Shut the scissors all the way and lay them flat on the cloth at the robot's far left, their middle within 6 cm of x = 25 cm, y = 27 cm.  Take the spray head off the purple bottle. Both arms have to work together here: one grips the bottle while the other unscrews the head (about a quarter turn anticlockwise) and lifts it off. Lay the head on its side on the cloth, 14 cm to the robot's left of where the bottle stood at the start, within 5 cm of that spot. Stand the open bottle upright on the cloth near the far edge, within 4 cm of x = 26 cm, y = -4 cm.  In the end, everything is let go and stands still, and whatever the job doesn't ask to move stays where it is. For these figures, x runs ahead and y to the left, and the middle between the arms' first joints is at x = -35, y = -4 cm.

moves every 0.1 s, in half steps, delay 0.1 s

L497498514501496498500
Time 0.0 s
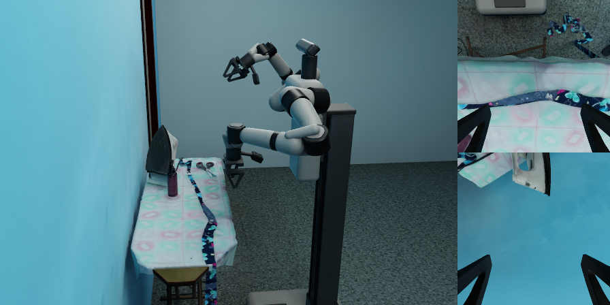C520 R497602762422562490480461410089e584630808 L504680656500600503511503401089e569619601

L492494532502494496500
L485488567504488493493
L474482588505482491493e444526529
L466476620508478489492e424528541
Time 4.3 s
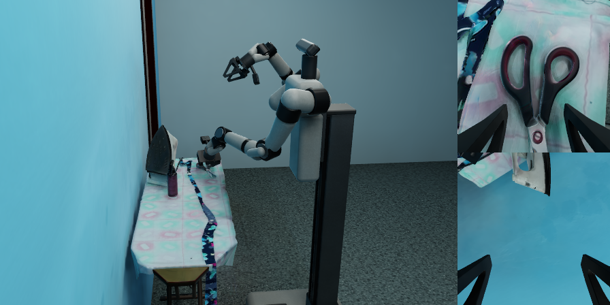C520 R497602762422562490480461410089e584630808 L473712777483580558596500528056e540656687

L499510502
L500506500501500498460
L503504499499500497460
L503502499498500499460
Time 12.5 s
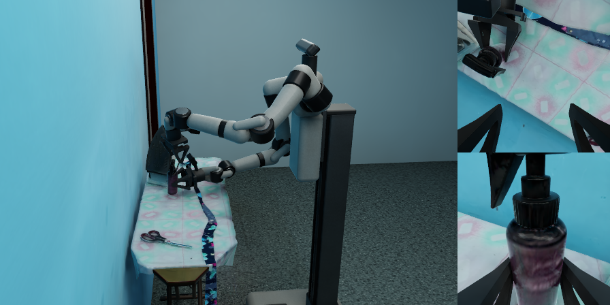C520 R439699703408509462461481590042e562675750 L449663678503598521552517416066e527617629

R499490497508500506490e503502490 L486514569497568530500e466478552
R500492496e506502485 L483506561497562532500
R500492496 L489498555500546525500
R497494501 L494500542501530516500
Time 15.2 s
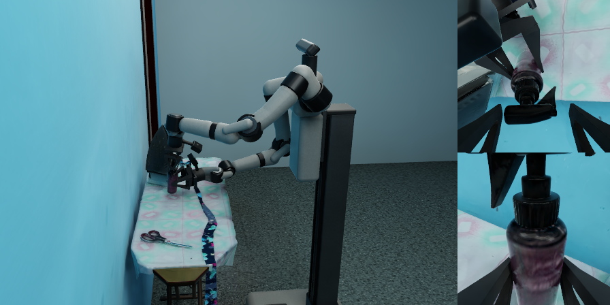C520 R439698702408507462462475589042e562675750 L443677695487597520496520402066e519622646

L502502505e498494499
hold
hold
hold
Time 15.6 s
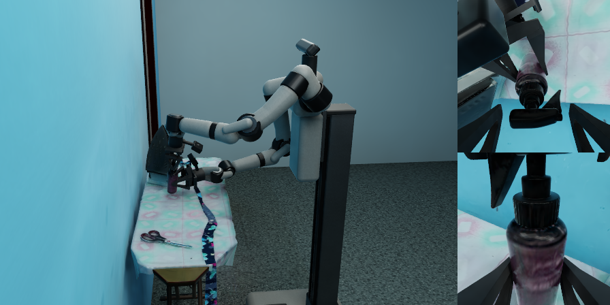C520 R439698702408507462462475589042e562675750 L444678697488597522495522402066e519622647

L499500502503498499460
L499500502501498498460
L499500502501500498460
L500500500500500500460
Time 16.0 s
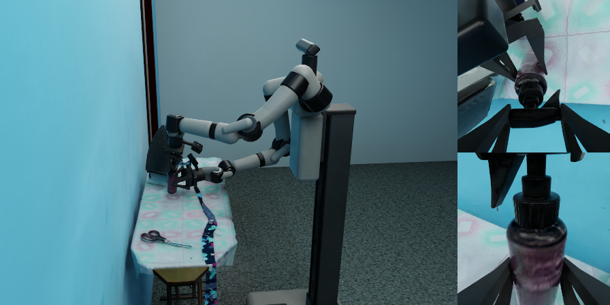C520 R439698702408508462461475589042e562675750 L444678696488597522496522402048e519622647

L500500500500500500460
L500500500500500500460
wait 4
L501500498501488498490
L500500500503476495490
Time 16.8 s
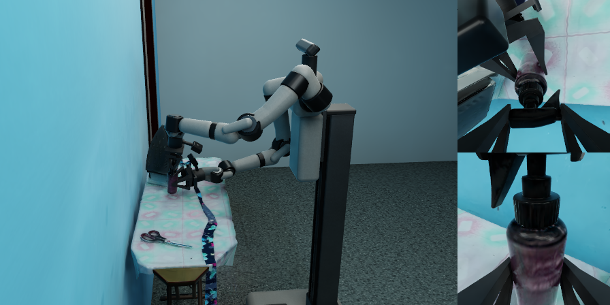C520 R439698702408508462461475589042e562675750 L444678697488597522498522402048e519622646

L500498500507458490490
R504506500 L504504497507446486490
R503506499 L503504495507442486490
R503506499 L503506495507442486490
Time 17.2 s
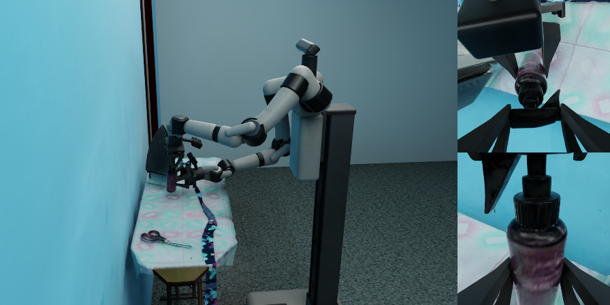C520 R438697703408507462462474589042e562675750 L443677698488597523528525408048e522625641

R503506499 L505504496507442486490
R503504499 L505506496508442484490e516506479
L505506496507444486490e511498483
L502502496505444487490
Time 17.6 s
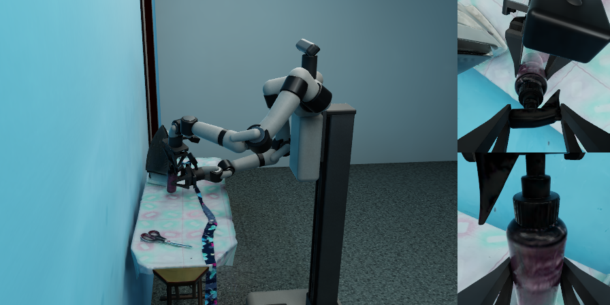C520 R438698703408507462462475589042e562675750 L444678698489597523566525429048e526630637

L500498496506442485490
L499496497507442486490
L501496498507444486490e496494503
L499496497507444488490e493486505
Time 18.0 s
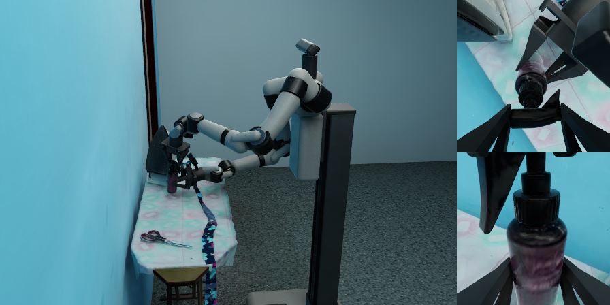C520 R439698702408508462461475589042e562675750 L444677698489597523591519463048e527631637

L499494497505456491490
L500494500504470493490
L501490498502484496490
L500484496500492500490e495474493
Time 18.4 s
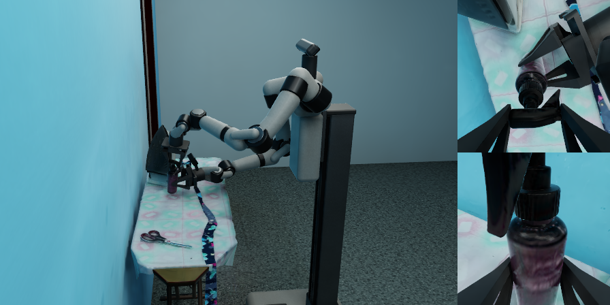C520 R439698702408508462461475589042e562675750 L445676698489597523599514490048e526629638

L499478493e493464487
L501472489
L500474491
L505476491
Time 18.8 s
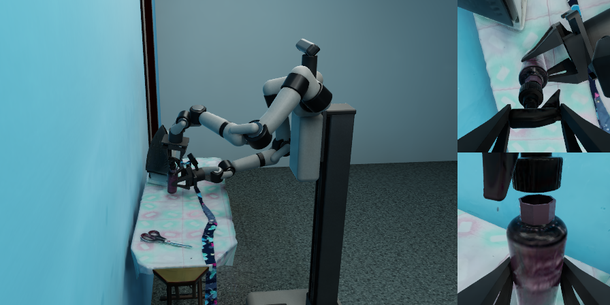C520 R439698702408508462461475589042e562675750 L444672697488597523599514492048e525625636

L505484496
L502492496e498482495
Le497484496
L499496497
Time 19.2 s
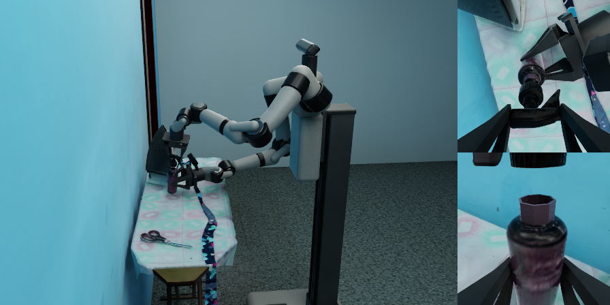C520 R439698702408508462461475589042e562675750 L445670697488597523599514492048e525623635

L500500496
L502502496
hold
hold
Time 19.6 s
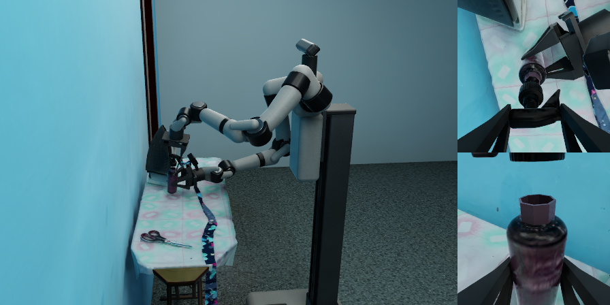C520 R439698702408507462461475589042e562675750 L445669696488597523599514492048e525622635

hold
hold
L503502486506494494490
L509506471511490488490
L518512437523478483490
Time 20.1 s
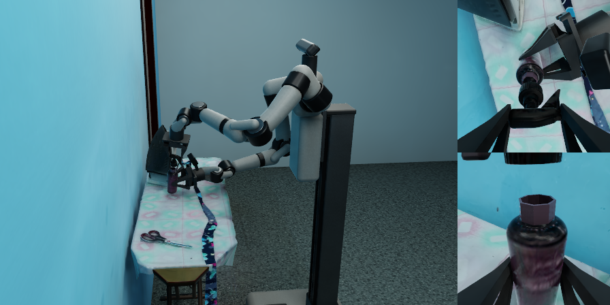C520 R439698702408507462461475589042e562675750 L446670695490596525599512494048e526622633

L529520411531468480490
R494500494498498499490 L534544402540464485490e574548428
R490500490496496498490 L531558408546464495490e588566436
R478500477491494495490 L523578426552468505490
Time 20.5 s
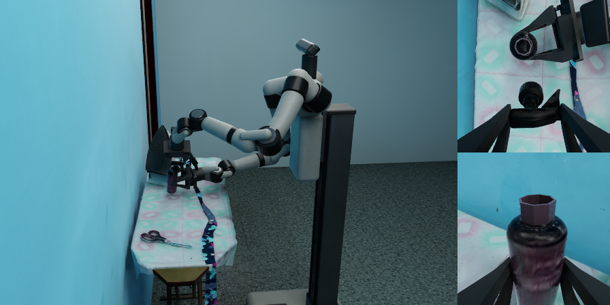C520 R438698702408507462461475589042e561675749 L449672680490588546598502517048e536629624

R471500469489490492490e471494473 L516592448556474509490
R458494460484488492490 L518608466560476511490
R451492456481486490490 L515604472561476517490
R452492450481484490490 L508598472556476518490
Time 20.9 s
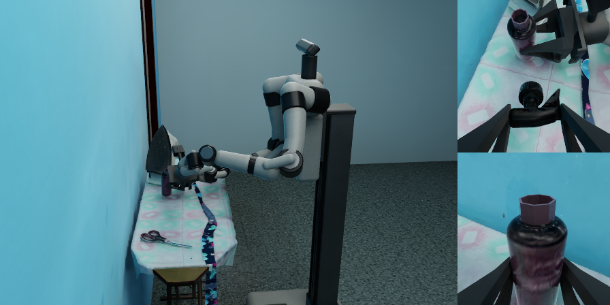C520 R432698696411510455454485588042e555674745 L450686668471563572593501536048e553647621

R454492455481486490490 L508592481550480517490
R462496464484490492490 L504568493534488513490
R470500471489492494490 L502554496520492509490
R485506481492494498490 L496530503510496507490
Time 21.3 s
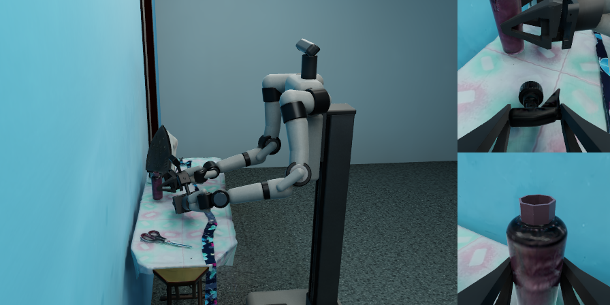C520 R424699688416510447447497584042e545670740 L452705664457538582588497548048e561660630

R492510489494496499490 L496518503
R498514495 L499512502
R500512496 L497506501
R500506496
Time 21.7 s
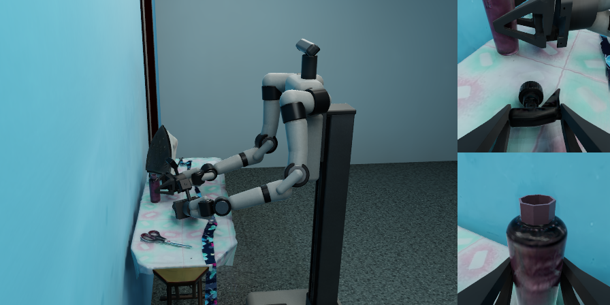C520 R422701686417510445445500584042e542668738 L452708664455534582587498549048e559662633

R500504496
R501504498
R502504496
R502504496
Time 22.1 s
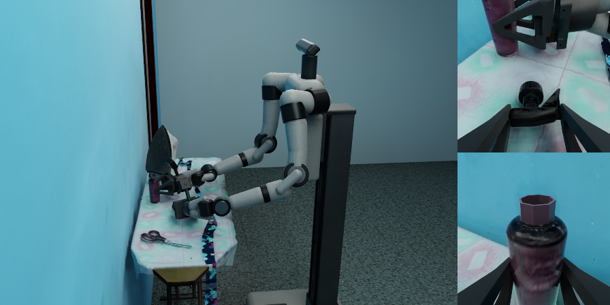C520 R422701686417509445445500584042e541667738 L451708664455534582587498549048e559662633

R501502498
hold
R502504496
R501504498
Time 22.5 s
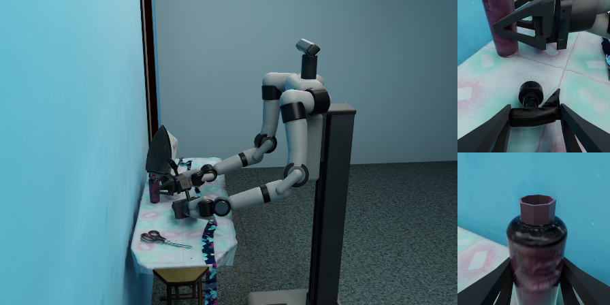C520 R422701686417509445445500583042e541667738 L451708664455534582587499548048e559662633

hold
hold
hold
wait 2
R503502499500500500526 L500500500500500500520
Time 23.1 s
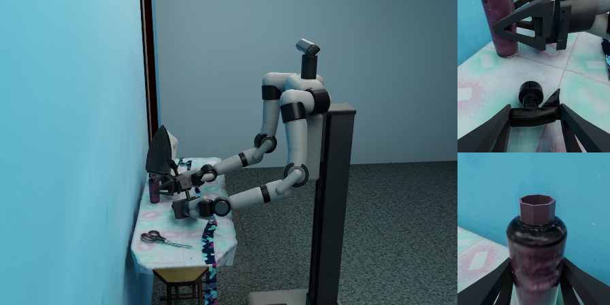C520 R422701686417509445445501583042e541667738 L451708664455534582587499548048e559662633

R503502499500500500526 L500500500500500500520
R500500500500500500519 L500500500500500500519
R500500500
hold
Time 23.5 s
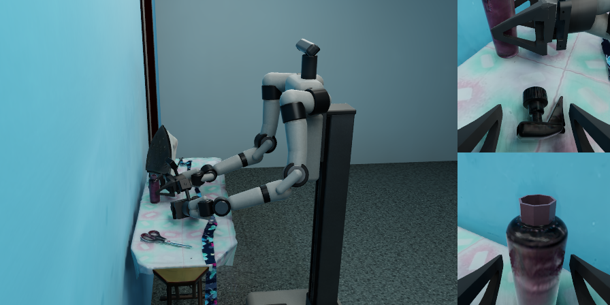C520 R422701686417509445445501583066e541667738 L451708664455534582587499548066e559662633

hold
hold
R507498504 L502492496
R511496508 L504484493
R526498519 L507466486
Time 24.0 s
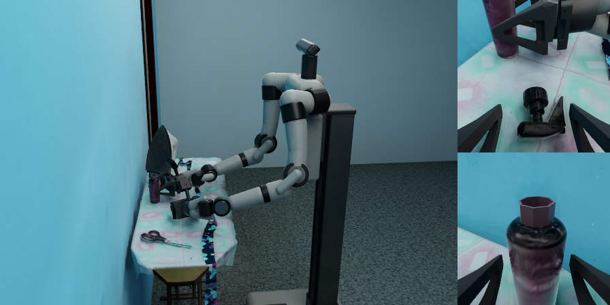C520 R422700687417508445445500584066e542668738 L451707664455534583588499548066e559662633

R540504523 L514458478
R552500530 L519452472
R556496534 L522448471
R555486529 L521450473
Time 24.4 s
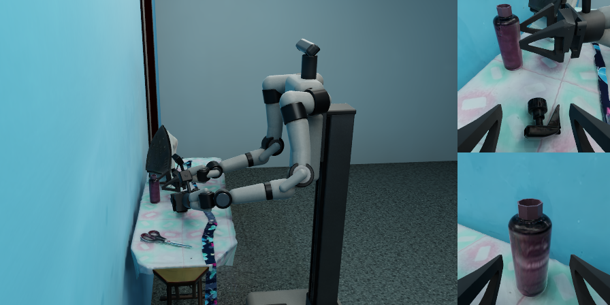C520 R429697692416508446446500584066e551672743 L452697661454533583587500549066e563660628

R551484527 L518456475
R540488519 L516472483
R528494511 L513484489
R517502502 L511498497
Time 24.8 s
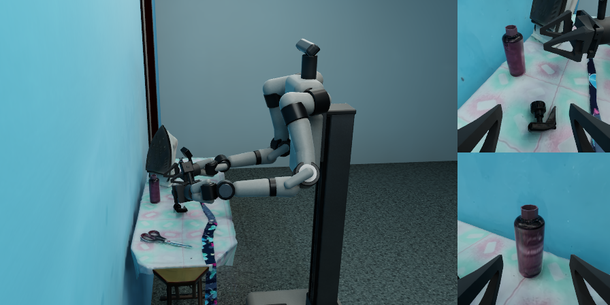C520 R437693698416508446446499584066e560675749 L454687656454533582587500549066e567658624

R510504498 L507502499
R505504496 L504504500
R505502496 L504504500
R505502496 L504504500
R504502497 L504504500
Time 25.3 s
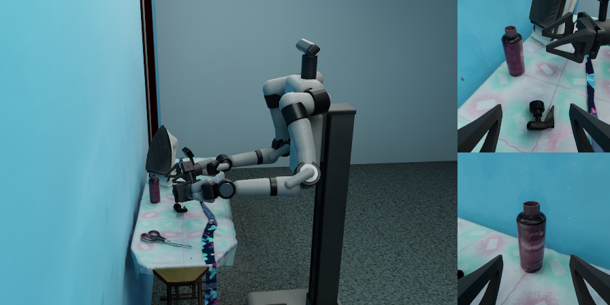C520 R438693698416509446446500584066e562675749 L455687656454533582587500549066e568658623

L503504499
hold
hold
hold
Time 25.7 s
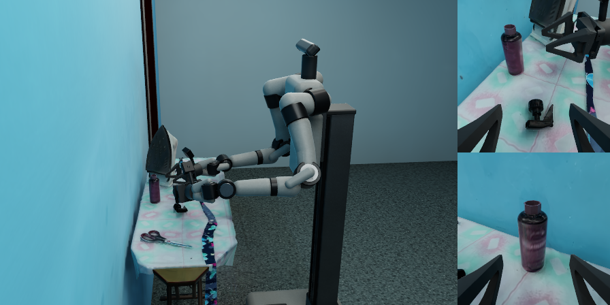C520 R438694698417509446445500584066e562675750 L455687656454534582587499549066e568658623

hold
hold
hold
hold
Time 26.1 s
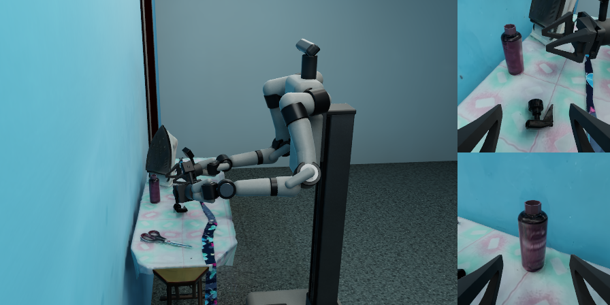C520 R438694698417509445445500584066e562675750 L455687656454534582587499549066e568658623

hold
hold
hold
hold
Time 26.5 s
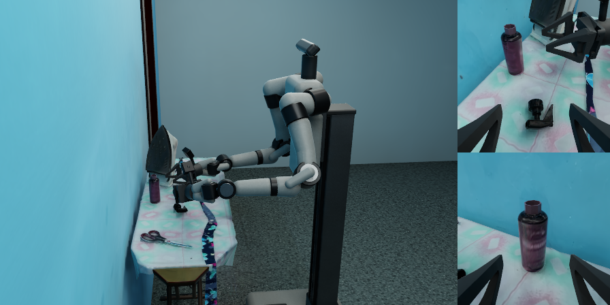C520 R438694698417509445445500584066e562675750 L455687656454534582587499549066e568658623

hold
hold
hold
hold
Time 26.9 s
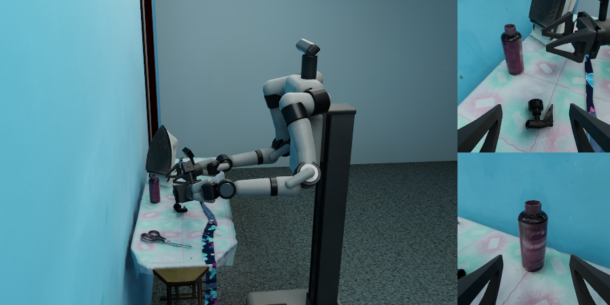C520 R438694698417509445445500584066e562675750 L455687656454534582587499549066e568658623

done
